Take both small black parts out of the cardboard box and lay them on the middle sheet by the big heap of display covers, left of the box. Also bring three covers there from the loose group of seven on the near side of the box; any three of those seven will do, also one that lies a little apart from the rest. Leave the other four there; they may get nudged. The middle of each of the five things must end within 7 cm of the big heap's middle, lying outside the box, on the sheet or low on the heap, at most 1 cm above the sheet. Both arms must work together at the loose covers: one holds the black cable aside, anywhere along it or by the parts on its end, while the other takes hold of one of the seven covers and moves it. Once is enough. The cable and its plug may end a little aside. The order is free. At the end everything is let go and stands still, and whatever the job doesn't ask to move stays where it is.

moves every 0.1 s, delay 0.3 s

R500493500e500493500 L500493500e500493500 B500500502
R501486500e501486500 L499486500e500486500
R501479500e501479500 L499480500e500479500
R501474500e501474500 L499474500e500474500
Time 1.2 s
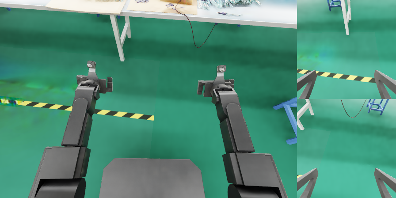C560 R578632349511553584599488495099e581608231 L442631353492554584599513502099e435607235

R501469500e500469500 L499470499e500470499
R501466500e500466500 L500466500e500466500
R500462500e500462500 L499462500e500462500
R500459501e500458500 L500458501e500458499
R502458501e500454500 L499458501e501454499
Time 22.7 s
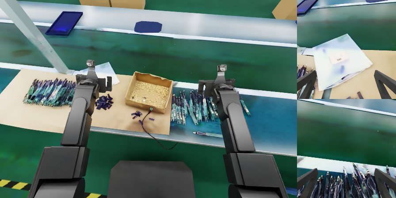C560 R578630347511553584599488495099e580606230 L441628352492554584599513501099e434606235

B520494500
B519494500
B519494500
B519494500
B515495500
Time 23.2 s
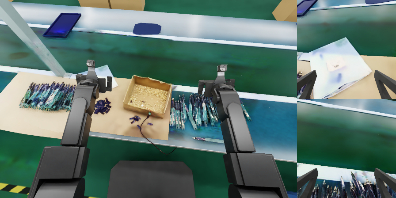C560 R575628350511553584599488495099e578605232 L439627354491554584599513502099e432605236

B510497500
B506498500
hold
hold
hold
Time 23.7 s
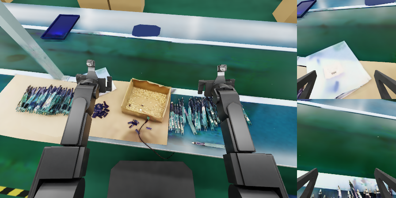C560 R576628349511553584599488495099e579605231 L439627353491554584599513502099e433605235

hold
R494500496499499501460 L502500496499504500460
R489500492499499502460 L504501492498507501460
R480499484499498503460 L504501484498511502460
R470502477498497504462 L506501480497515502460
R462502473497496506478 L507501479497516503470
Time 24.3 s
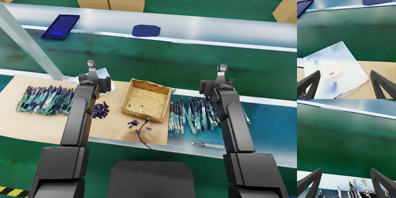C560 R576628348511554584599488495075e578605230 L441627352494555583599513498075e432604235

R461500474497496506492 L506499481497516503486
R472497482499497505500 L505497487498512501500
R472497481499497505500 L504498487498511502500
R469498478498497506500 L508499484498514501500
R470499480498497505500 L506500485498511502500
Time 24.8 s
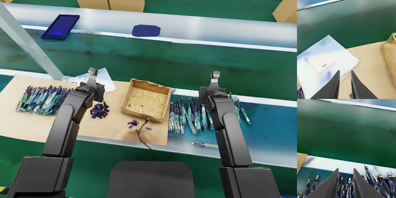C560 R564629338504558582600493500025e574606222 L444630343513560579595514473018e421601229

R469500479498496505500 L503501485498511503500
R470498478498496505500 L510500484497514501500
R473499480498497505500 L505500486498511501500
R470499479498497506500 L503500486498511502500
R468498478498497506500 L509501482497515502500
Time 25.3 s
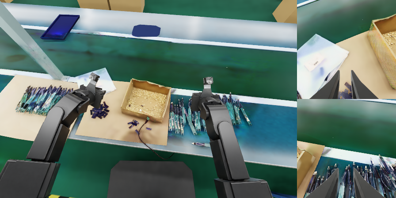C560 R553629329497561580600499505025e570607215 L447631335528564571587514453018e413597226

R471499480498497505500 L506501485498512502500
R470500479498497505500e496498487 L504500486498511501500
R470497478498497505500e498497487 L509501482497514501500
R472498479498496504500 L505502486497511502500
R477500478498497504500 L504501487497511501500
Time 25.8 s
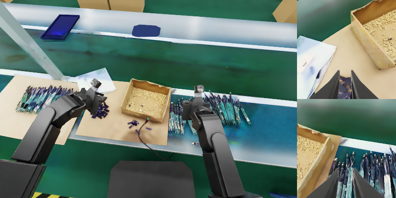C560 R541629320489563577599506509025e565606207 L450632328541568561575514435018e405592226

R473498478498497505500 L508501484497514501500
R472498480498498505500 L504502487497511502500
R471498480498498505500e497498491 L503501490498511502500
R471498479497497504500e500497492 L505501487497514501500
R473499479498495503500 L502503489497511502500
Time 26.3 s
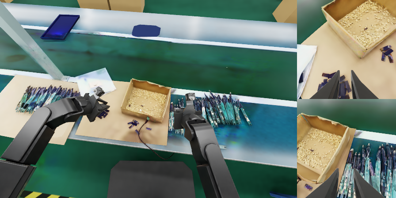C560 R528629309480565573598513515025e564605201 L454634318552573545556510418018e398588228

R476506482497497504500 L500503489497510502500
R471509485497497505500 L505503485497513502500
R471508488497498505500e497500501 L502503489497510502500
R473514490496498505500e500501506 L501502491498510502500
R477516494497496503500 L502502490497511501500
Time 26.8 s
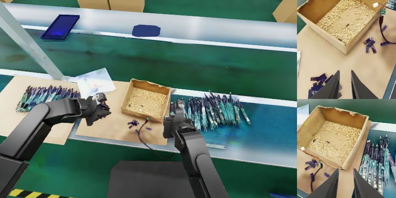C560 R518629302474565571597518519025e562604197 L458635310559575530538507408018e395584231

R485517498497497501500 L502503490497510502500
R489510501 L499502497499505502500
R489508501499499502500e504502511 L499501497499504501500
R488508501e505503512 L499501495499505501500
R489508501499497500500 L499502496499505502500
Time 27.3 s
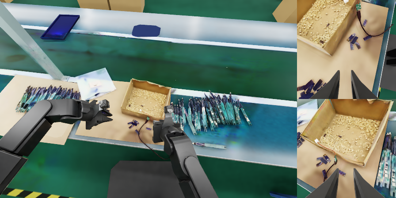C560 R508635299468567567595524521025e561605199 L460636304561577516521503402018e393582235

R494509500 L498502497499505502500
R494507501 L498501498499504501500
R493507501499498501500 L497502499499503502500
R492506501e505502511 L497502498499504502500
R493505502e506502512 L498501498499504501500
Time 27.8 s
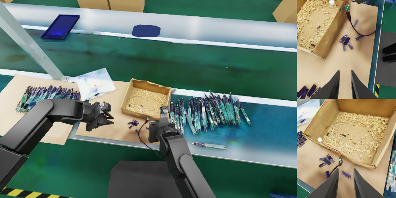C560 R504637300466566566594527521025e562606202 L462636300563578509512501401018e392581237

R496505500 L497501501
R499504500 L496501502
R499503500 L496501502
R500502500 L496501503
R500502500 L496501502
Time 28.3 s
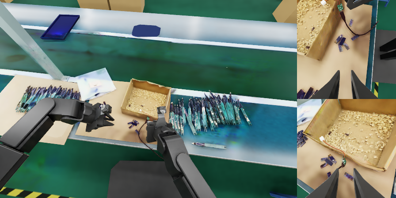C560 R502639300464566566593528523025e563606205 L462637299563578504507500400018e392581238

R500502500 L497500502
L498500501
hold
hold
hold
hold
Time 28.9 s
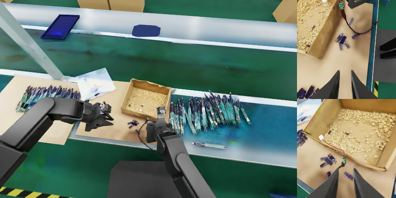C560 R502639300464566565593528523025e563606205 L462637299562578504507500400018e392581239

R497504503
R494507506
R491508507
R490507506
R488504504e497502512
R488502504e499502512
R490501503
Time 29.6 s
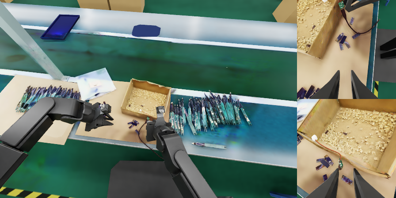C560 R501643302465567566594526523025e563607208 L461637299562579504507500400018e392581239

R497505503
R496506502
R495503503
R495500502e501500507
R495498501e501500505
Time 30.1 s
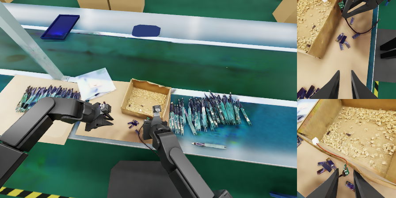C560 R498645304464567565593527523025e562607212 L461637299562579504507500400018e392581239

R496497501
hold
hold
R500500499499500501474
R500500499499500501474
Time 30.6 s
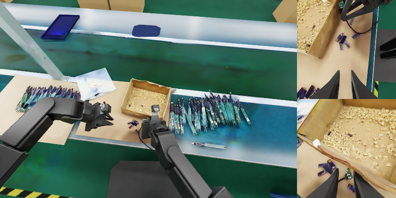C560 R497645305464567565593528523025e562608214 L461637299562579504507500400018e392581239

R500499500500500500487
R501499500500500500494
R500499500500500500494
R500500500500500500494
R500500500
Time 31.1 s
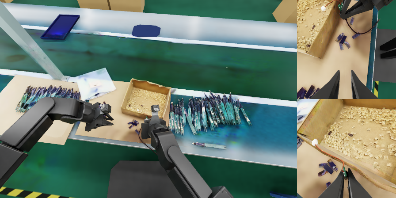C560 R496645304463567565593528523006e563607213 L461637299562579504507500400018e392581239

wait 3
R502492496 L500500500500500500508
R504485493500498500494 L500500500500500500508
R510477485501496500494 L500500500500500500505
R516474479501495500494
R514477479501495501494
R515483478501495501494
R519487475501495501494
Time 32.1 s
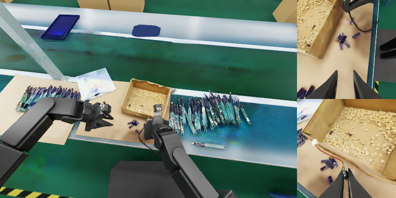C560 R500640301462568563593528525006e566607211 L461637299562579504507500400025e392581239

R524491472500495500494
R525499471499495500494 L501500498501502502500
R524502473500495501494 L502500496501503503500
R524506472499495500494 L505497495501504502500
R523512471499495499494 L508495493503508504500
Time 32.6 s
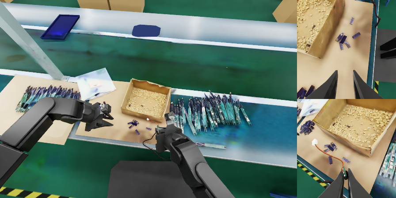C560 R509634290456567560590528534006e581602202 L461637299561579504507500400025e392581239

R521515473500496500494 L509494491504511506500
R519517474498496499494 L511493492504510504500
R519520474497496498494 L512495492505512506500
R519522475497496499494 L514497490505515508500
R519523477496497498494 L520495490505517508500
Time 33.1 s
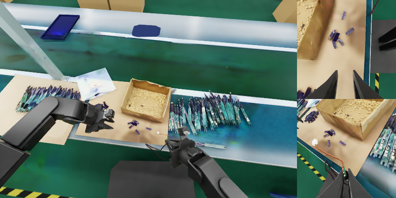C560 R519637278450564558586528542006e595594195 L462638296554584500496502400025e392580241

R518522480496498496494 L522495493506517508500e505497523
R511515487497500497494 L526496494506517507500e508497527
R508512489497500498494 L523497495505517508500
R506511491497500498494 L524499497505516508500
R507511492497500497494 L529499498505517507500
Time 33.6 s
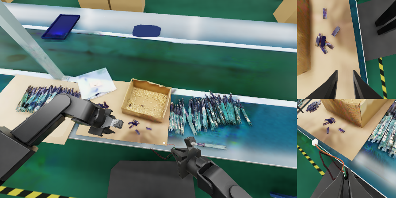C560 R524642271447564555583529547006e602589192 L466639291536593494468507405025e395580249

R506511492497500498494 L528499499505517507500e519498536
R506511492497500498494 L527500502505516508500e519493540
R506509493497500498494 L522501502505517509500
R503504496 L527503499503516507500
R501501499 L524506498502515508500
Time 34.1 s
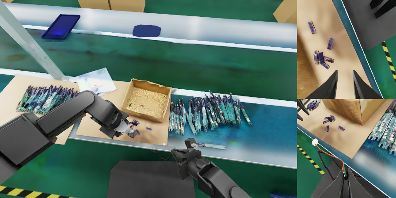C560 R525644270447565555584529547006e602589191 L474641292515599496442506419025e403580263

L520507499502515509500e526491536
L517509501502509505500e519488531
L511511501501505503500
L509512498
L510511495499502500500
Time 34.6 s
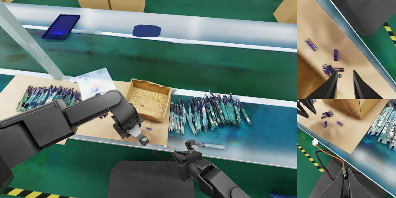C560 R525645269448566554584529546006e603588191 L482643292502600499424501434025e413579276

L509508495e508495510
L507508493e506493511
L503506498
L505505501
L505507499
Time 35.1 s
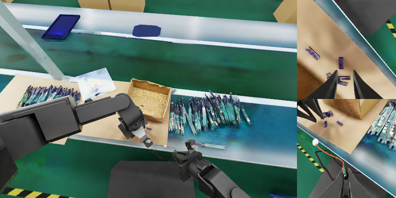C560 R525645269448566554584529546006e603588191 L485649292500600500422500437025e417577281

L507505498
L506502497e505498505
L505500497e503497505
L503499498
L504498499
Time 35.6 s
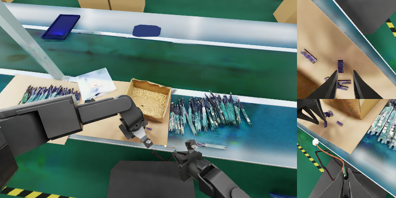C560 R525645269448566554584529546006e603588191 L485651293499600500423500437025e418576283

L504499498
L504499498
L503499498
L503499498
L503499499
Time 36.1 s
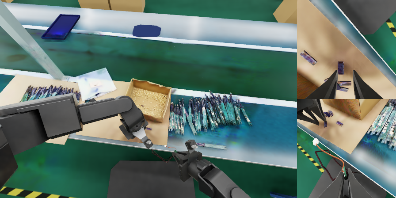C560 R525645269448566554584529546006e603588191 L486651292499600501422500437025e419575284

L502499499
hold
hold
hold
L502500501
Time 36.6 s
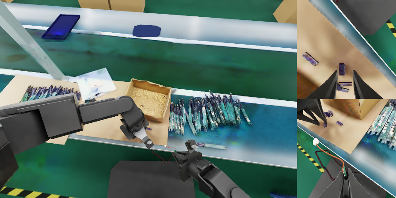C560 R525645269448566554584529546006e603588191 L486651292500600500422500437025e419576284

L503501503500501500500
L504501504
L502501507
L499503507
L498504505e503495507
L497505503e503495506
L496503504
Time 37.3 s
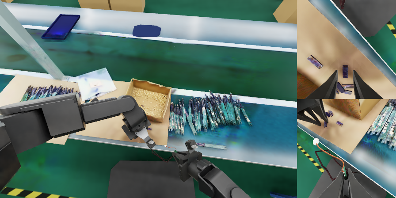C560 R525645269448566554584529546006e603588191 L489651292501600499422500438025e421575285

L497503504
L497503503
L497503504
L497503503
L497502503
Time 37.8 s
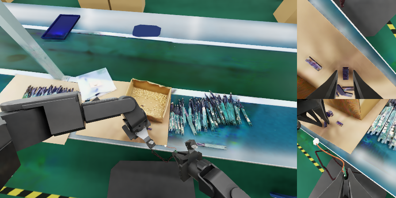C560 R525645269448566554584529546006e603588191 L488653292501600499422500438025e421575287

L498502503
L498502503
L498501503
L499501502
hold
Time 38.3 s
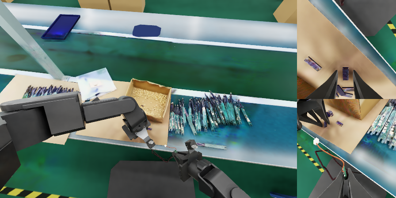C560 R525645269448566554584529546006e603588191 L488653293501600499422500438025e421575287

hold
L499500502
L499500501500500501495
L499500501500500501495
L499500501500500500495
L498500500500500500495
L497500500500500501495
L499500499500500501495
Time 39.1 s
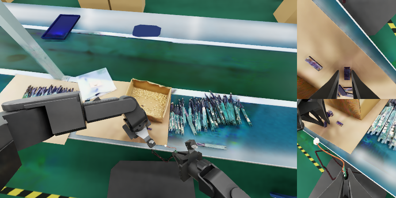C560 R525645269448566554584529546006e603588191 L488653293500600500422500438020e422575287

L499500499500500500495
L499500498499500500495
L500500498499500500495
hold
hold
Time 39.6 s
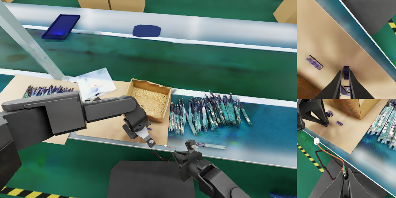C560 R525645269448566554584529546006e603588191 L488653294500600501422500438012e422575287

hold
L500491499
L500482500
L489470507501496499500
L478459513502492498500
L467467518504489498500
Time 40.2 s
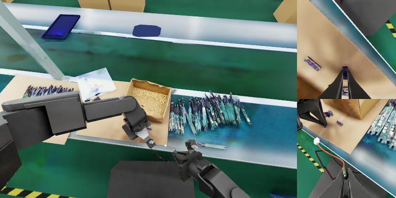C560 R525645269448566554584529546006e603588191 L488652292498600498422498438008e421574287

L467479515503488498500
L472486509502490499500
L472491509502491499500
L471494509501491498500
L466496511502490499500
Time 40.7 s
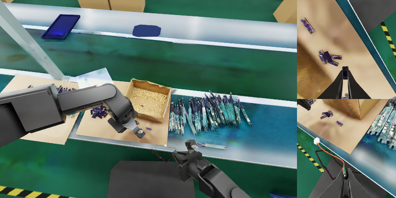C560 R525645269448566554584529546006e603588191 L474641297498600498433497426007e408567284

L464500511502490500500
L463504508501491500500
L463505509501490500500
L461506510501489500500
L463506511501489501500
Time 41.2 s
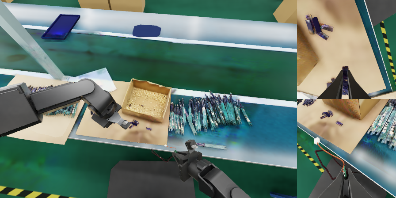C560 R525645269448566554584529546006e603588191 L459640302500600499445499416007e397561278

L467506509501490501500
L478504507501493501500
L485508503500496501500
L492511503501497500500
L492512503
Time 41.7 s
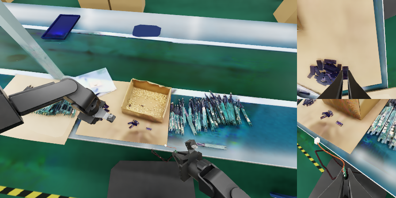C560 R525645269448566554584529546006e603588191 L443643306500600500459500409007e389558272

L494510501
L496508502500498500500
L498505501
L500506500
L503507500
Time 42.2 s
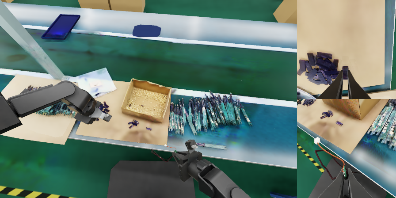C560 R525645269448566554584529546006e603588191 L438648307499600500464500407007e389558271

L504508499
L504508499
L503505500
L502503500
L503501500
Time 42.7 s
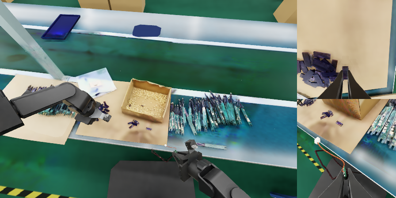C560 R525645269448566554584529546006e603588191 L437651307499600500465500406007e389559271

L503501499
L504501499
L504501499
L504500500
L503499500
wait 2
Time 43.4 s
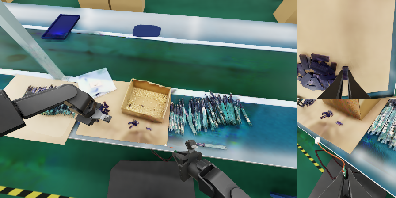C560 R525645269448566554584529546006e603588191 L437652307499600500465499406007e390559271

hold
L501499500500501500516
L501499500500501500516
L501499500500500499511
hold
hold
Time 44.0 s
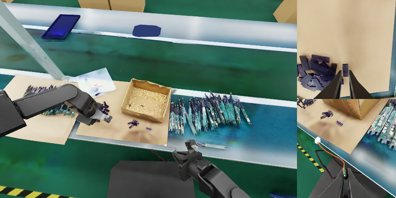C560 R525645269448566554584529546006e603588191 L437652307499600500465500406017e390560271

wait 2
L499491501
L500482501
L516474497
L526470498502498500500
L538477498
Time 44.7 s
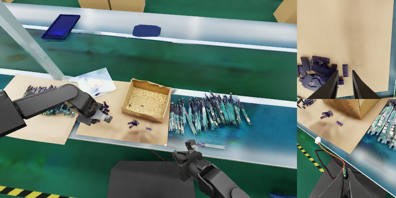C560 R525645269448566554584529546006e603588191 L438651306499600499464499407023e390560271

L541486496502500498500
L544491494500500497500
L542492493500500497500
L540494492
L539496488499499498500
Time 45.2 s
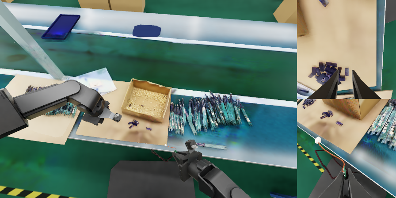C560 R525645269448566554584529546006e603588191 L451641304498600501467500406023e392561272

L542498488
L541498489499500499500
L541498490499499499500
L541500490
L540503490499500498500
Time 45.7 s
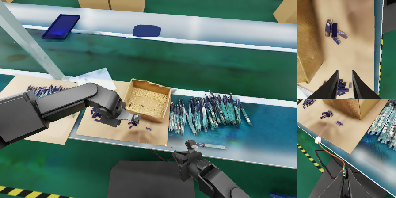C560 R525645269448566554584529546006e603588191 L470638301498600503470502405023e402569277

L539504491499499498500e527506516
L537507493e529504518
L531508497499500501500
L529507503
L518506501
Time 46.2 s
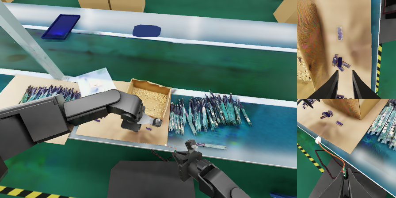C560 R525645269448566554584529546006e603588191 L488639296501600502472502404023e413575281

L508511501e512494513
L503515502500498502500e509492513
L500515505501499503500
L504512505
L503511502
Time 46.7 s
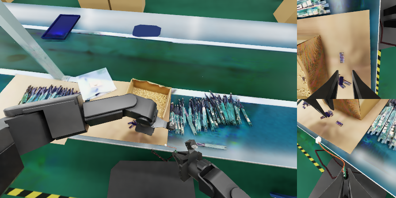C560 R525645269448566554584529546006e603588191 L499643294502600501473501404023e423577285

L501508502e507495508
L499508502e505493509
L498508503
L499508506
L499508504
